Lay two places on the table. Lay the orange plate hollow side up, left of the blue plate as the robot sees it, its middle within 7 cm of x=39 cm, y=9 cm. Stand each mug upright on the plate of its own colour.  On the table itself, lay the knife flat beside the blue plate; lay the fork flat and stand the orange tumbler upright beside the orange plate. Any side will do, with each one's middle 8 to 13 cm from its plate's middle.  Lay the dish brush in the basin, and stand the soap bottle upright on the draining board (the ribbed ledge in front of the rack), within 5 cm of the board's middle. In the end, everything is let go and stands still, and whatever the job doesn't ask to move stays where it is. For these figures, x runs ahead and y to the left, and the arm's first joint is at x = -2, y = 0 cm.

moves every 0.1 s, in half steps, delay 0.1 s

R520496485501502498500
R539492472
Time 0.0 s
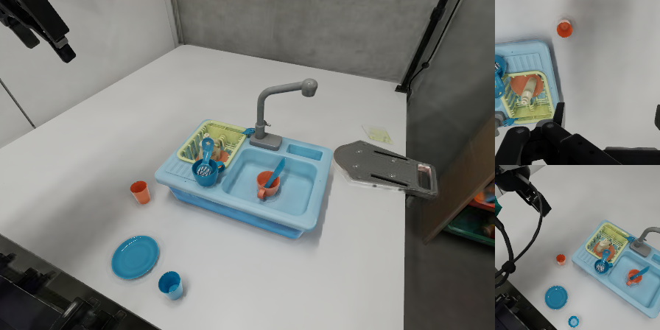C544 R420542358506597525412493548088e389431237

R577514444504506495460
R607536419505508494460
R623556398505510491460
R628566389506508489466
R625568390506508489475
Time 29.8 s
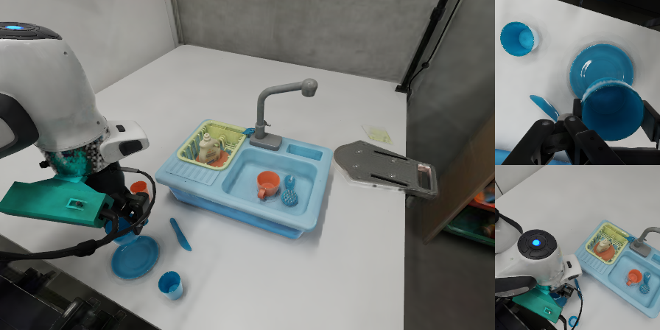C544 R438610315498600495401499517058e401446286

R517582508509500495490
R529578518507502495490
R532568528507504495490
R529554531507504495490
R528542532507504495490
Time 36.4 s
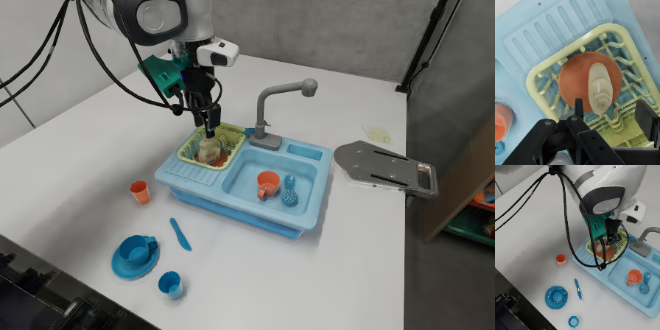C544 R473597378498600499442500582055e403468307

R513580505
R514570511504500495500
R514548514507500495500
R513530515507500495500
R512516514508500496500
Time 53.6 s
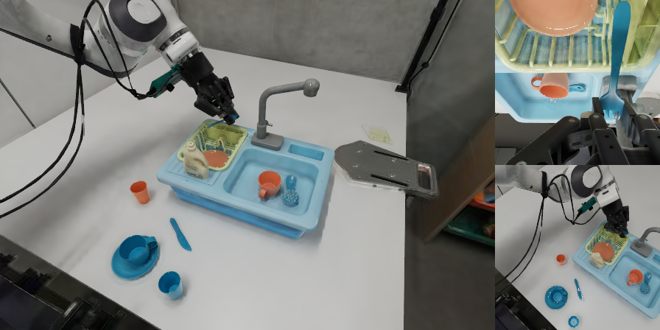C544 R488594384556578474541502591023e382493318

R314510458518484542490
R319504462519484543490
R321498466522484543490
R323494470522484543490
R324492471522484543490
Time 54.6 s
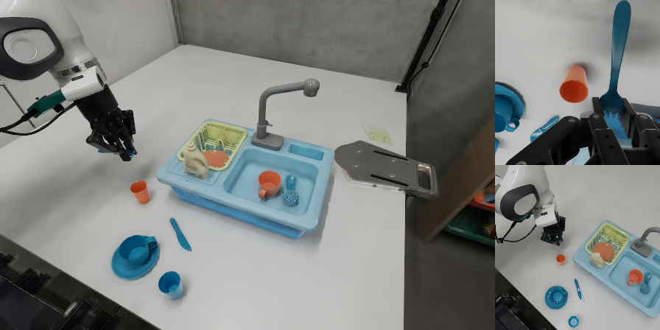C544 R425608366519597489527505596023e370463301

R478578521515494510490
R504588531513496505490
R516596538512498501490
R518582545510498500490
R518564552510498500490
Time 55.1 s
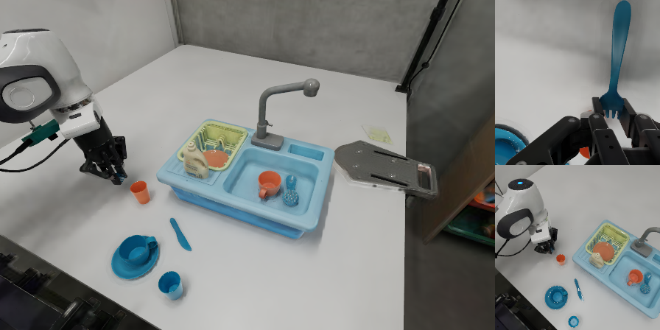C544 R418624361513599492525505597023e373468305

R515546555510498500490
R512534555512498501490
R511518554512498501490
R512508553512498501490
R513500551512498501490
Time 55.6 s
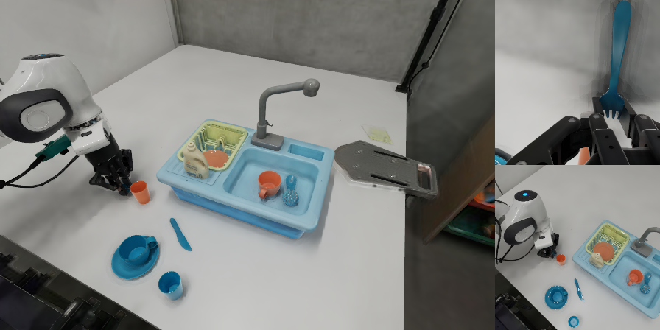C544 R418633361514599491526505597023e375475310

R512494550512498501490
R512494550512498501490
R511494547510498500490
R510500539510498500490
R507508526
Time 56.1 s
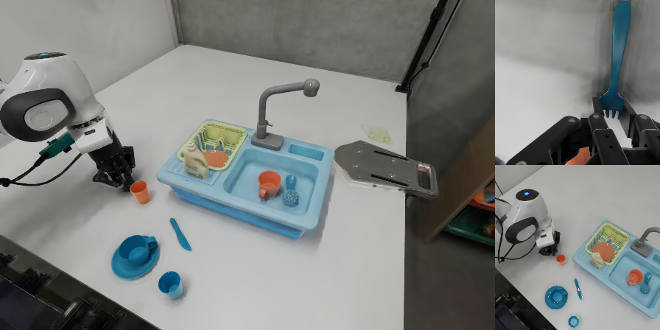C544 R419633365514599495525502597023e376476311

R504510511503498500516
R502510504500498500516
R500506503500498500516
R498502503500500500515
R498500503500500500507
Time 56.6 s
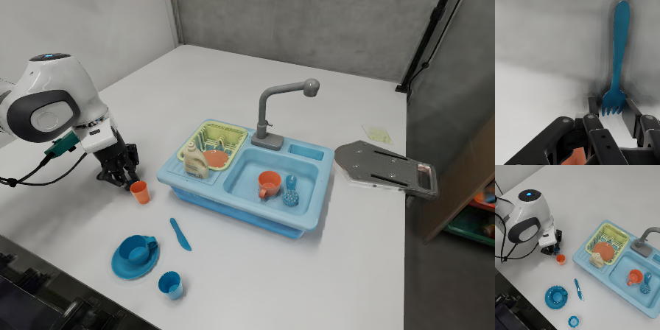C544 R420634367513599496524500597035e377478312

hold
hold
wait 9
R503468502
R505436507
R531410535502492501491
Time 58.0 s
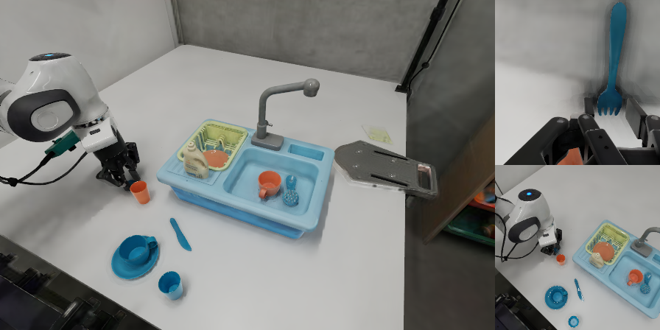C544 R420633368514599497524500597039e377477312

R553392559502486507491
R577388581503480510493
R595392593501476511500
R615398583503472512500
R626404573503470512500
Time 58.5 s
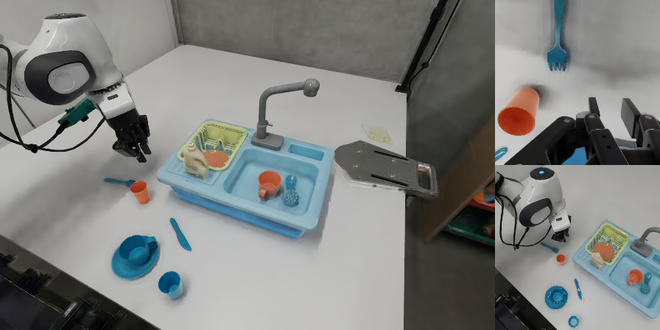C544 R431618382511599501516497599029e383472310

R633408544501470511500
R635410522501470511500
R633414495503470512500
R633414477503470512500
R619452469503472512500
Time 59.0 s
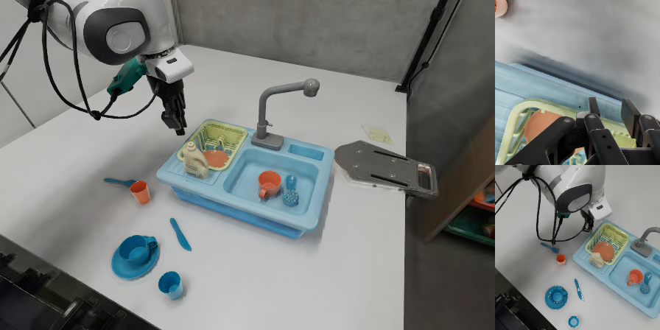C544 R458603390505600506500494600029e400469308

R604486467503474510500
R563540478499482507500
R526582490499488504500
R503598502498492503500
R497600510
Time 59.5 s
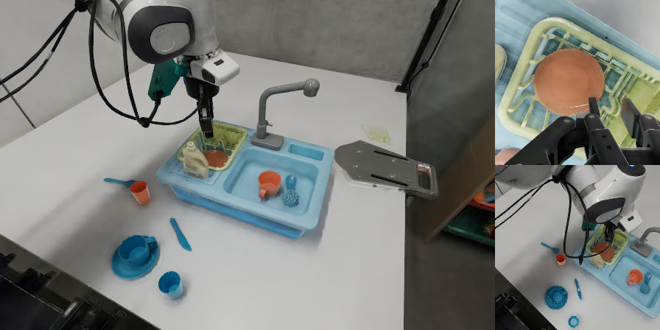C544 R474604384499600508489492599029e414469306

R502580514
R509560515
R511534511
R513514510
R511504509
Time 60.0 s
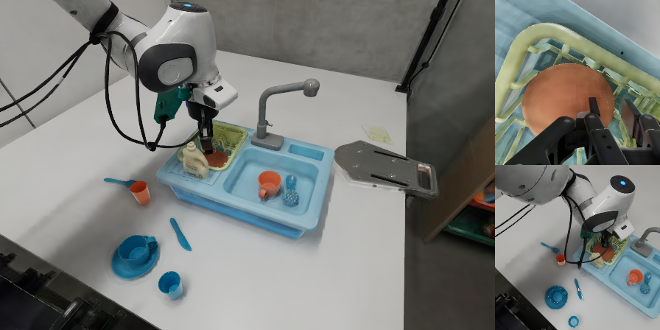C544 R473617385498600506488494599029e416478310

R509500507
R508500503
R506502502
R507502501
R504502501
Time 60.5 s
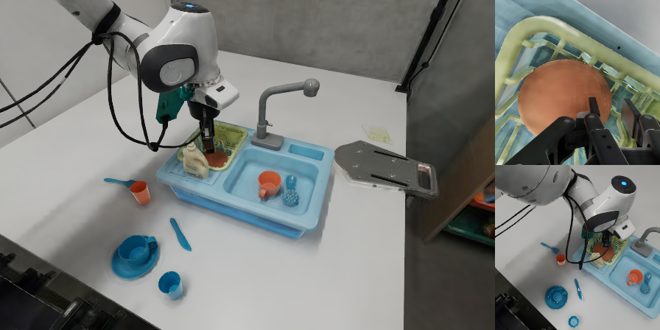C544 R474617386498600507488493599029e416479310

hold
hold
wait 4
R497506498
R494512495498498499500
R494512495
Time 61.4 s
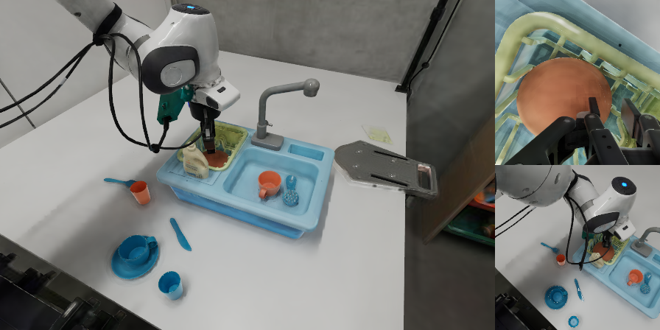C544 R474617386498600508487492599029e417479310

R495508496
R498504496
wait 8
R500498497
R501498496
R501506496
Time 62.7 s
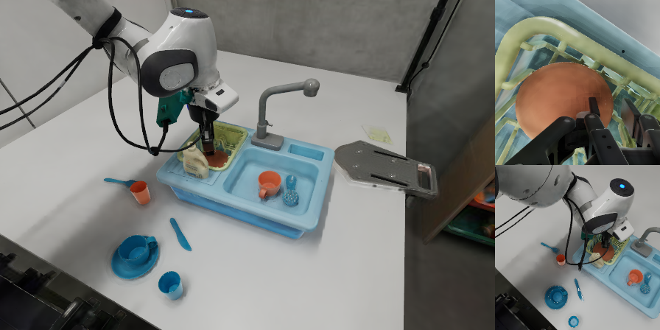C544 R473619386499600507486492599029e417480311

R501512496
R501512496
R501512496
R501508498
R500504500
hold
R501504496497500500500
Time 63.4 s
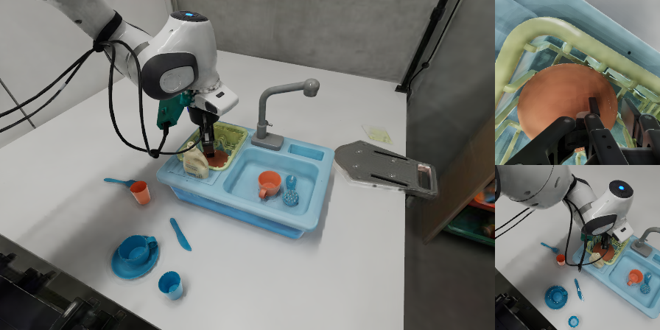C544 R473620385499600507486493599029e417480311

R503504490493500499500
R503504490493500499500
R502502491493500499500
R498502493494500501500
R499500494
R499500494
R499500494
R499500494
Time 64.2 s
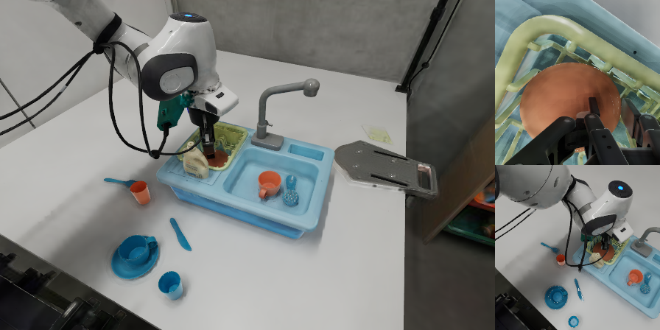C544 R474621385500600506486494599029e416481311

hold
hold
hold
hold
hold
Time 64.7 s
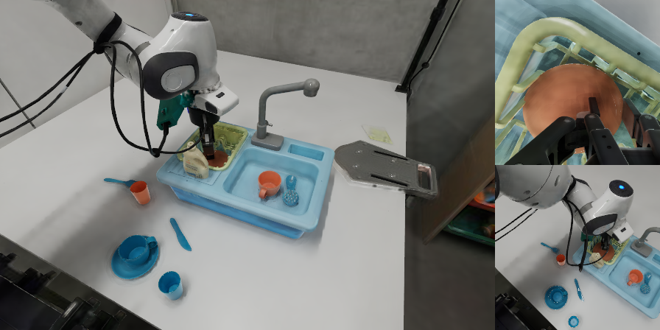C544 R473621384499600504486496599029e416481311

R501500498496500499500
R501502493491500498500
R502502494492500497500
R501504498
R501504498
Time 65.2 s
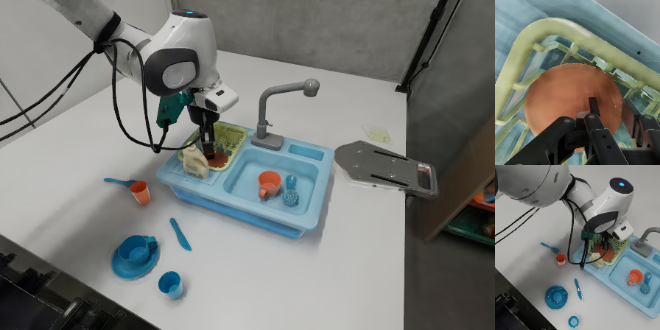C544 R473620383500600501486499599029e415481312

R501504498
hold
R501502496494500501500
R501504493490500500500
R501504493493500499500
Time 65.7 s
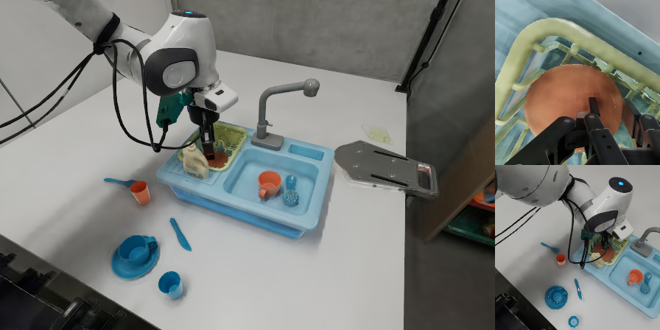C544 R474621383500600499486501599029e415482312

R501504496
R500504497
R498504496
R498504496
R498502496
R498502496
R498502496
R498502496
R498502496
R498502496
R498502496
R498502496
R498502493496500499500
R497500490493500499500
R499498489490500500500
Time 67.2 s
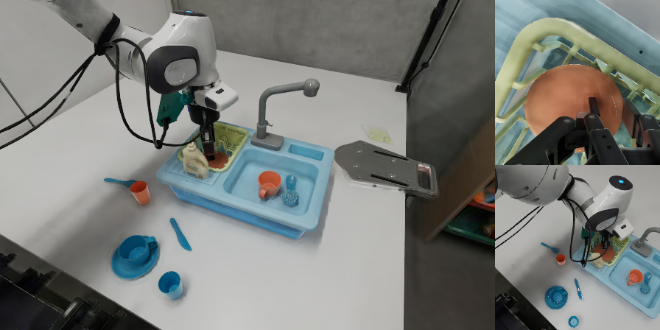C544 R474621382501600496486504599029e414483313

R500496490488500499500
R501490496488500499500
R504486498488500499500
R504482501488500499500
R505480504488500499500
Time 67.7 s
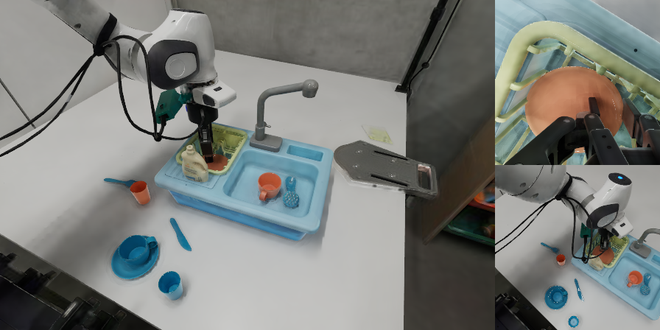C544 R473620379501599488486512598029e412483313

R505478504487500497500
R505478504488500496500
R506476505488500496500
R506476505487500497500
R505474504485500496500
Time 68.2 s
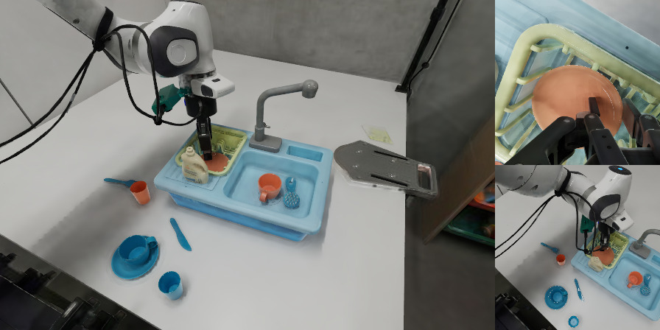C544 R473617378502598479486521597029e411484314

R508474503485500496500
R508474503485500496500
R506476502484500498500
R507476501484498498500
R507478501484498498500
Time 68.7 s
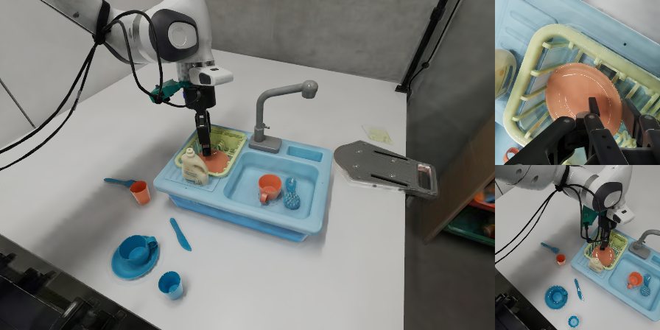C544 R473612376504595468487532594029e410486315

R507480498485498496500
R505482497487500497500
R506486502490500497470
R504486508491498498470
R503490512496498499473
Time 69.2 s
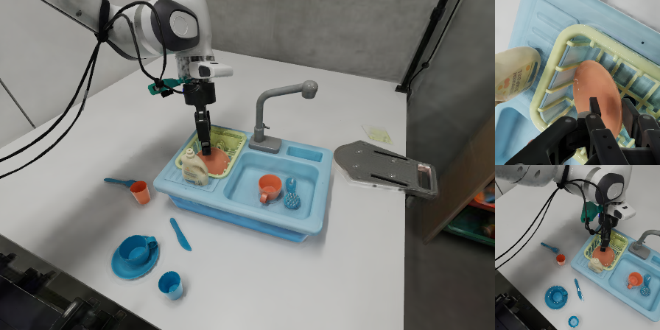C544 R473609372505590458488543590023e409488316

R502492517498498499482
R501494518503498500491
R502494517
R501482524
R499470530
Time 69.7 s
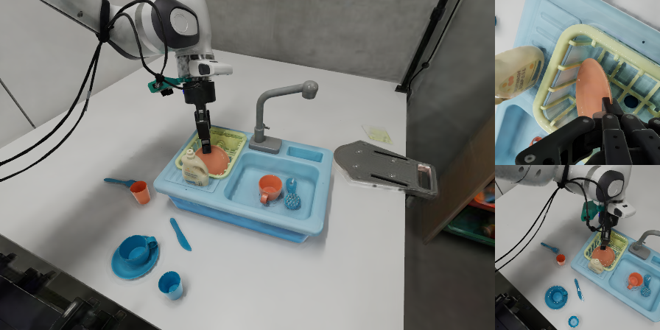C544 R474608372506589455488545588002e409489316

R498444539
R495422545
R493394545
R492374542
R490398533506500502498
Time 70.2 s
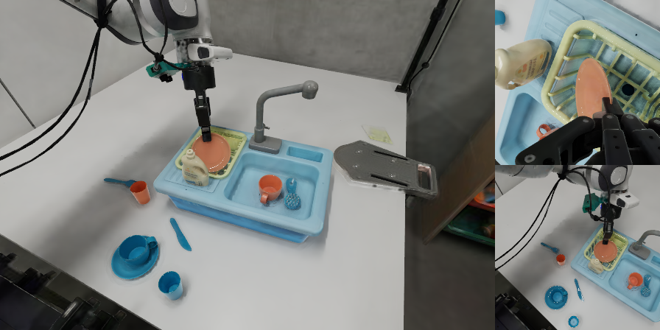C544 R474599376507589454488547588002e409488316

R490432525506500505498
R489466517505500504498
R492486514505498504498
R495492513506498502498
R493494515506498502498
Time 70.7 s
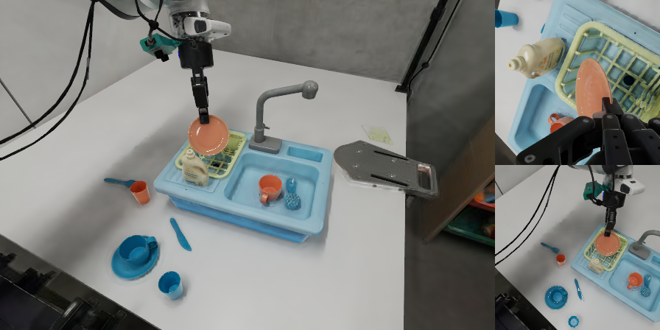C544 R474589377507589454489547588002e409484315

R493494515506498502498
R493494515506498502498
R495494513506498502498
R498496509
R500498503
hold
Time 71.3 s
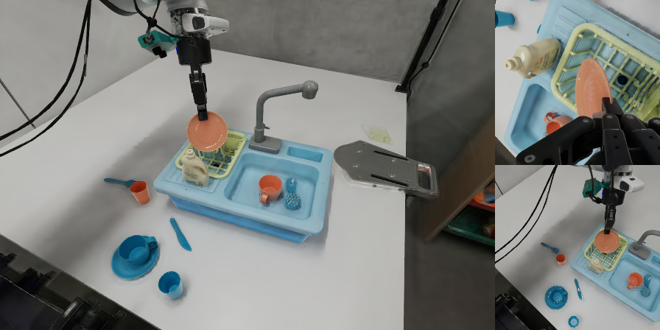C544 R473588380507590456488545589002e409484314

R501504496
R499504494
R499504494
R498502496
hold
